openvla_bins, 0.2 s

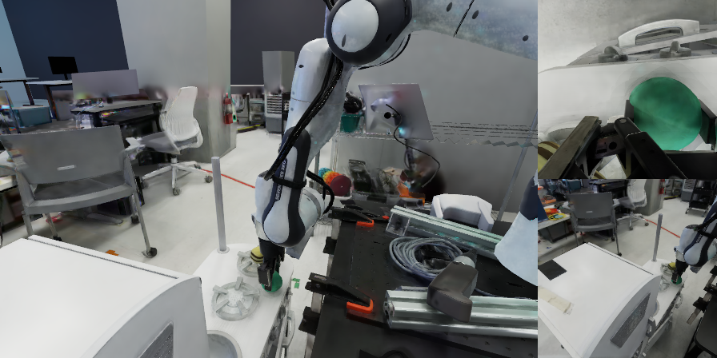R 10 302 828, 1 93 38, -38 35 -86, 54. Camera 627, 0 -92 -38

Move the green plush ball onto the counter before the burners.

128 128 128 128 128 128 41
